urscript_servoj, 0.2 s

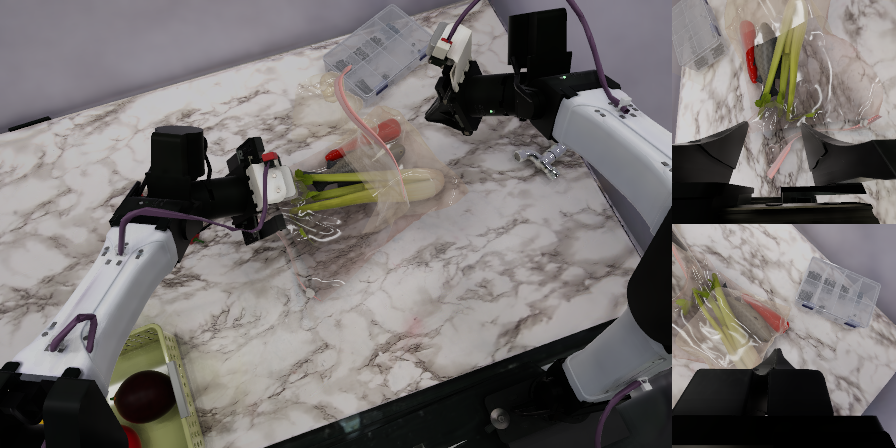R joints -9 107 79 -21 -40 -40, 472 -286 134, 59 56 -58, 70 -71 4, 0. L joints -25 123 92 -19 45 58, 439 -2 92, 10 -83 -55, -97 4 -25, 87. Camera 143 -10 743, 31 -10 -95, -33 -94 -1
servoj([-0.1544, 1.8626, 1.3754, -0.3641, -0.6935, -0.6944]) # right
rq_move(255) # right
servoj([-0.4351, 2.1511, 1.6096, -0.3380, 0.7935, 1.0105]) # left
rq_move(5) # left

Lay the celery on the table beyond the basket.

servoj([-0.1471, 1.8703, 1.3783, -0.4034, -0.7089, -0.6796]) # right
servoj([-0.4348, 2.1523, 1.6037, -0.3154, 0.8020, 1.0095]) # left
rq_move(3) # left
